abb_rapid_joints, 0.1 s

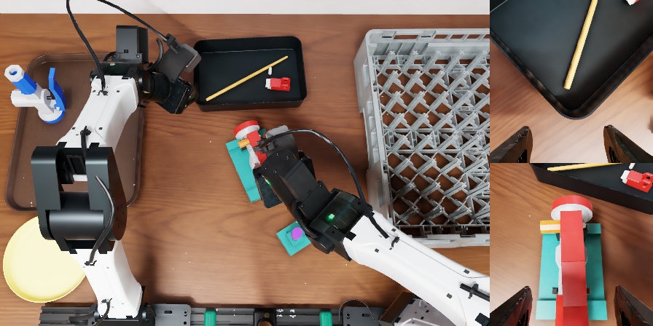R joints 48 80 48 -15 17 17, 293 -7 152, 66 29 -69, 40 -92 -1, 52. L joints -1 117 87 -36 27 31, 478 174 103, 38 -44 -81, -63 -76 12, 45. Camera 29 38 898, 34 1 -94, 1 -100 0
T_ROB_R: MoveAbsJ [48.3,80.3,48.4,-14.5,16.7,17.5], vmax, fine, tool0;
T_ROB_R: g_MoveTo 52.4;
T_ROB_L: MoveAbsJ [-0.8,117.2,87.0,-35.5,26.7,30.9], vmax, fine, tool0;
T_ROB_L: g_MoveTo 45.3;

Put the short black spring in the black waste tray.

T_ROB_R: g_MoveTo 52.6;
T_ROB_L: MoveAbsJ [1.2,121.0,91.2,-35.2,21.1,27.8], vmax, fine, tool0;
T_ROB_L: g_MoveTo 45.7;
